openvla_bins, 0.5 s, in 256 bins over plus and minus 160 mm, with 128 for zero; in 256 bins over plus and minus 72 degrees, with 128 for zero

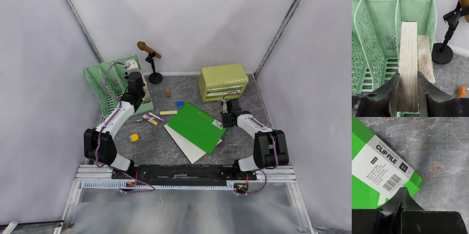R 307 52 1009, -3 7 100, 99 -12 4, 0. L -232 -222 897, -32 -72 62, 94 -31 13, 21. Camera 948, -3 -49 -87

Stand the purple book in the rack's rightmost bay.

128 128 128 128 128 128 0 131 149 159 129 128 128 0
